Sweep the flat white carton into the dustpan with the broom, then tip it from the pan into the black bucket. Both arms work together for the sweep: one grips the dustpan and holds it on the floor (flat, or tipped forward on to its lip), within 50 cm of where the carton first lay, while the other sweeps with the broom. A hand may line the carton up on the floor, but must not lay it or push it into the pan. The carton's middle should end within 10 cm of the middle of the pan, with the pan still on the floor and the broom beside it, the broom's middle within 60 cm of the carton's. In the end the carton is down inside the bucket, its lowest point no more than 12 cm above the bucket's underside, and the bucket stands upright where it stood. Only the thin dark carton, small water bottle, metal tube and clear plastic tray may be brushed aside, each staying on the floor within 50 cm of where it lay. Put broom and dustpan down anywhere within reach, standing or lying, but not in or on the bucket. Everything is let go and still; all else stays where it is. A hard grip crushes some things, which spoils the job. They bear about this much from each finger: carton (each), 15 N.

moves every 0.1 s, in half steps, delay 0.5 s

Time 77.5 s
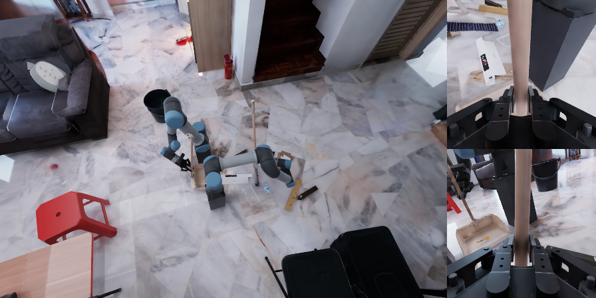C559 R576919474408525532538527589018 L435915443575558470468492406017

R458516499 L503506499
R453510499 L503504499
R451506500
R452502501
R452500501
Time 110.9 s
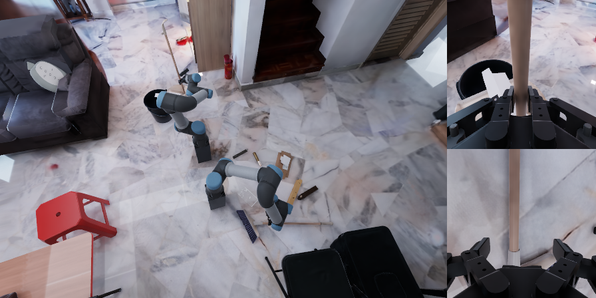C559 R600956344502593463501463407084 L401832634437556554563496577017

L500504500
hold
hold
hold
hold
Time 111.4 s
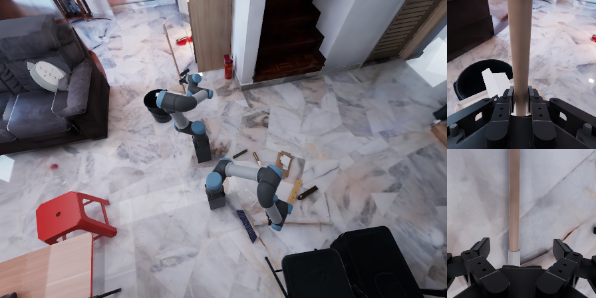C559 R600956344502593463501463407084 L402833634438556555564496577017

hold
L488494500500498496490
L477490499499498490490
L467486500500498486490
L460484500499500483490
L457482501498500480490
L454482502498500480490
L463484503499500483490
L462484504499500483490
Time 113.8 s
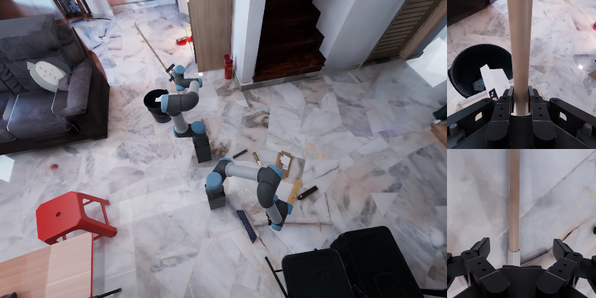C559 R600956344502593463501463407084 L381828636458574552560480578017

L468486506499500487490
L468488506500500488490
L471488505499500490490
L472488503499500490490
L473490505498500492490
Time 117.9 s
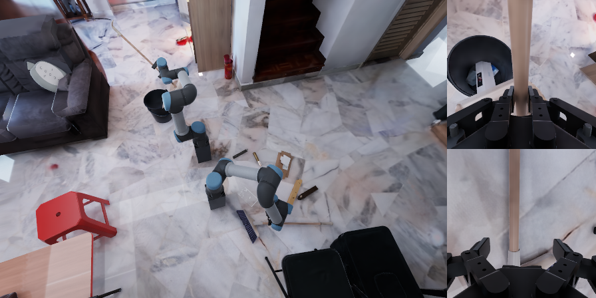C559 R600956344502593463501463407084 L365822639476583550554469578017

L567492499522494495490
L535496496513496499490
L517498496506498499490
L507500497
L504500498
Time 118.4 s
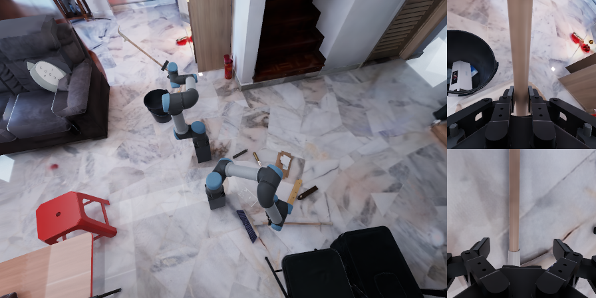C559 R600956344502593463501463407084 L385820643472570566548451573017

hold
L503504502502502501490
L507518516501506503490
L514538535498514506490
L522564559498524511490
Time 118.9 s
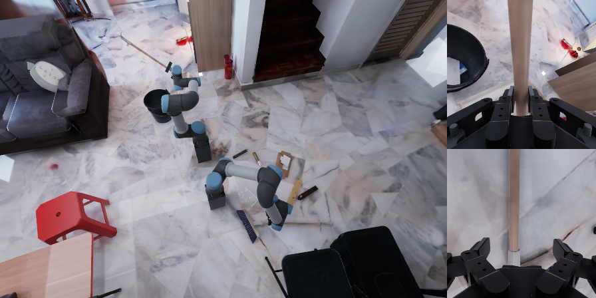C559 R600956344502593463501463407084 L389820643472567569546447571017

L534594581496534514490
L546622595496542521490
L557650605497550524490
L568674606496556528490
L575694602499562532490
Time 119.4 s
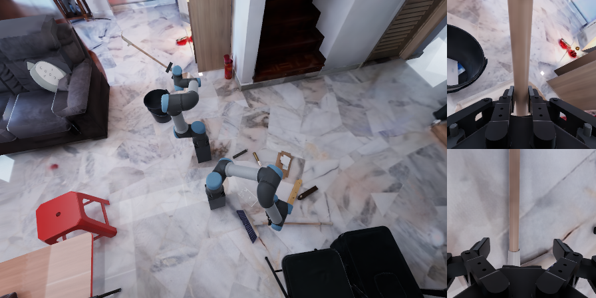C559 R600956344502593463501463407084 L391822645473566570550447569017

L584712591499566535490
L590722575500568538490
L595728555503570540490
L596730535505570541490
L596724513508570540490
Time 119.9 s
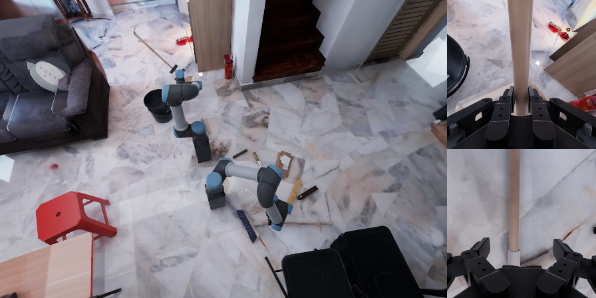C559 R600956344502593463501463407084 L398842660482564574570455555017

L594714493509566539490
L589698476510564537490
L581680461511558535490
L572658453510552532490
L561634451509544527490
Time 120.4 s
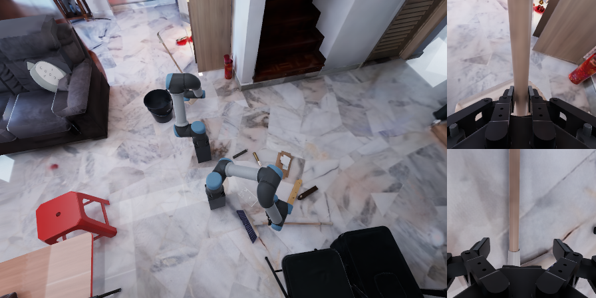C559 R600956344502593463501463407084 L412875670497561579592471525017

L549606455508536521490
L537578464507526516490
L522552476504518509490
L514532485501510506490
L507520493501506503490
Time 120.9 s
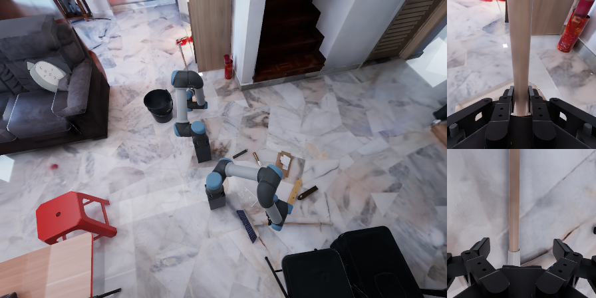C559 R600956344502593463501463407084 L425901666511557581599489495017

L503512495
L502510497
L501508498
L501508498
L500506500
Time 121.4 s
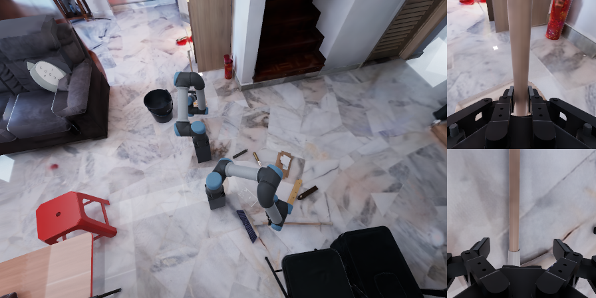C559 R600956344502593463501463407084 L429910662516556581599495484017

hold
hold
hold
L499498502
L499498502
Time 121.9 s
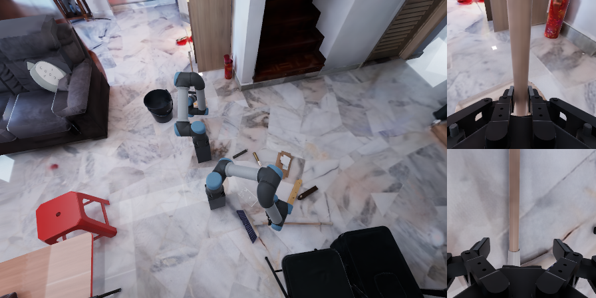C559 R600956344502593463501463407084 L429911661517556581598496483017

hold
L497504501
L497510501
L498516499
L500520500
L500520500
L500520500
L500518500
L500516500
L500514500
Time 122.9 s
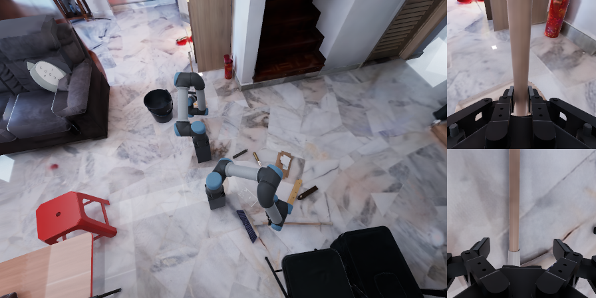C559 R600956344502593463501463407084 L429912662517556581598496483017

L501514498
L501512498
L501512498
L500510500
L500510500
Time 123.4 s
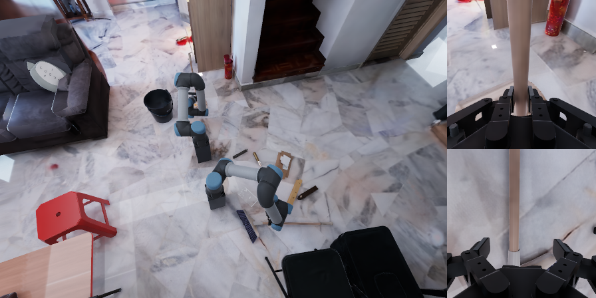C559 R600956344502593463501463407084 L429915662517556581598496483017

L500508500
L500508500
L501506498
L501506498
L501508498
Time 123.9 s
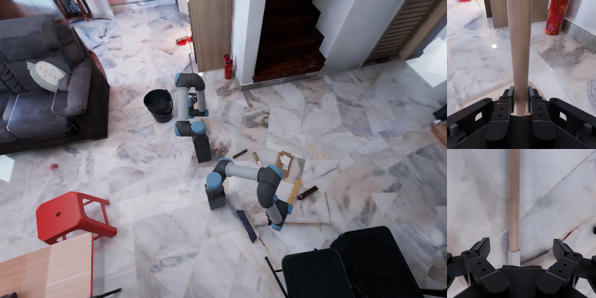C559 R600956344502593463501463407084 L429917662517556581598496483017

L501508498
L500508500
L500508500
L501510498
L501508498
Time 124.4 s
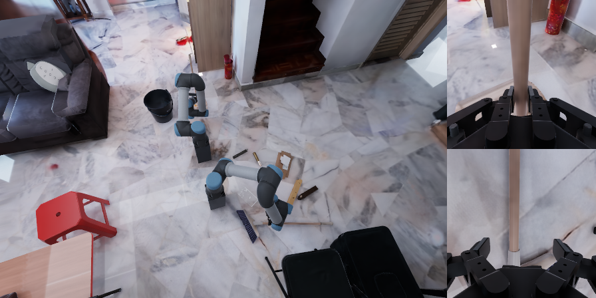C559 R600956344502593463501463407084 L429918662517556581598496483017

L501508498
L501506498
L501506498
L501506498
L501506498
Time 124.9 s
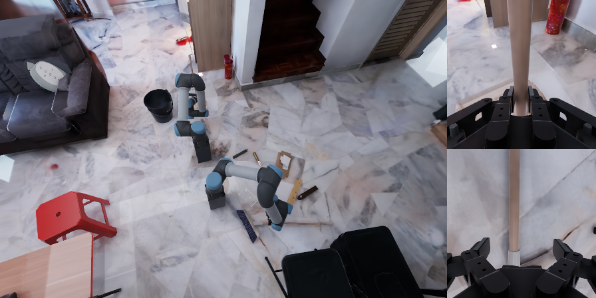C559 R600956344502593463501463407084 L429919662517556581598496483017

L501506498
L501506498
L501506498
L502506497
L502506497
L500506496
L500506496
L502506497
L502506497497500501540
L502506497497500501540
L500506496497500501540
L499506497497500501540
L501504498497500501540
L501502498500500500540
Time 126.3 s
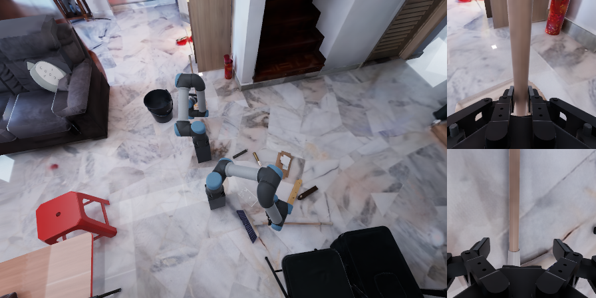C559 R600956344502593463501463407084 L429919662517555582598496483017

L501502498500500500534
L501500498500500500528
L501498498500500500523
L500498500500500500512
hold
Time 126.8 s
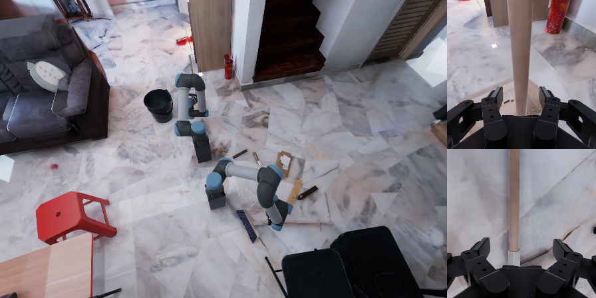C559 R600956344502593463501463407084 L429919662516556581598496483057

hold
hold
L491476469
L479434406
L474414372
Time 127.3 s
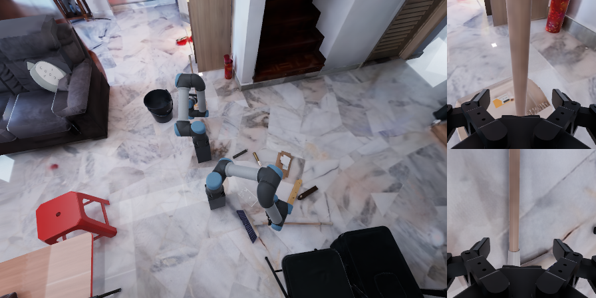C559 R600956344502593463501463407084 L429920661516556581598496483085

L477422386
L484444417
L492466452
L496482476
L498490489
L498494496
hold
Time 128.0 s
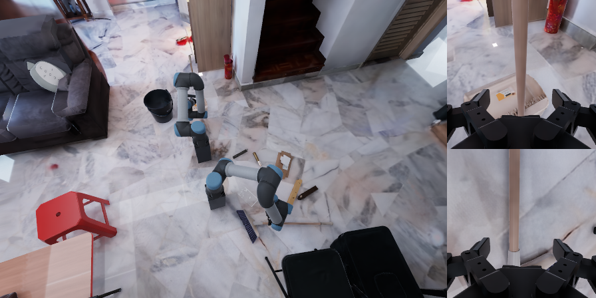C559 R600956344502593463501463407084 L426911648516557581598496483085

hold
hold
hold
hold
hold
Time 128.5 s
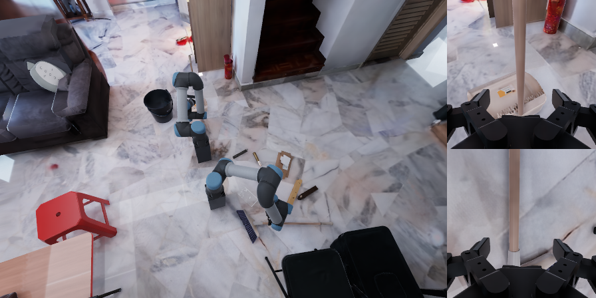C559 R600956344502593463501463407084 L426908645516556581598496483085

hold
hold
hold
hold
hold
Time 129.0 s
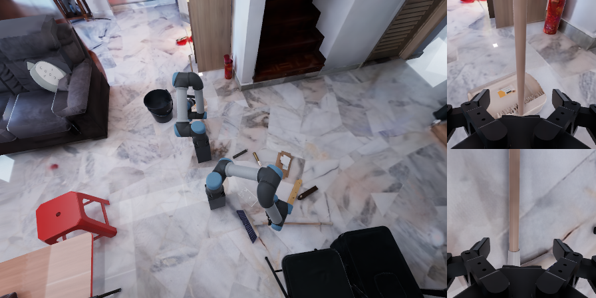C559 R600956344502593463501463407084 L426908645516556581598496483085

hold
hold
hold
hold
hold
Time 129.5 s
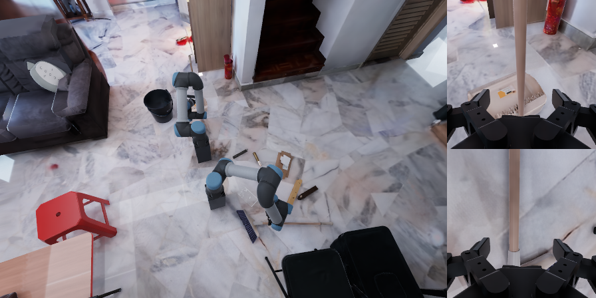C559 R600956344502593463501463407084 L426908645516556581598496483085

done
